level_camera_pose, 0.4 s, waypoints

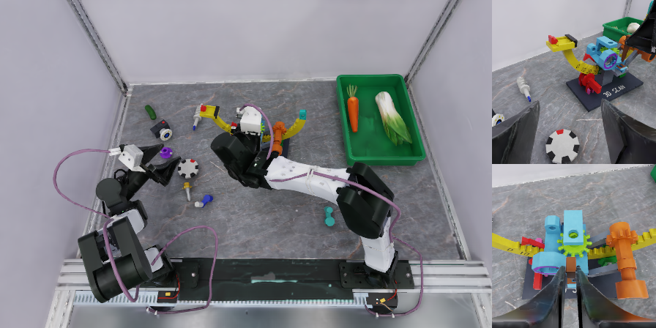R -16 761 518, 17 26 95, 98 1 -18, 9. L -251 744 450, 63 -15 76, 77 -1 -64, 65. Camera 948, -4 88 48, 100 4 0
R496690379517526595598501482009 L437686362563485576577499436065

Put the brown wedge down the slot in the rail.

R496691379517526595598501482002 L437686362563485576577499436066
